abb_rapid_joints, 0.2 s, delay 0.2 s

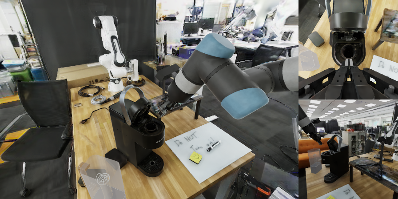R joints -189 -104 132 -149 -81 -15, 475 101 377, 52 8 -85, 15 -99 0, 1. Camera 156 415 682, 68 -54 -49, -63 -77 -3
MoveAbsJ [-189.1,-103.8,132.0,-148.7,-80.6,-15.2], vmax, fine, tool0;
g_MoveTo 1.2;

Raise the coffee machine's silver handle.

MoveAbsJ [-189.6,-106.6,131.9,-145.7,-80.3,-15.6], vmax, fine, tool0;
g_MoveTo 43.5;
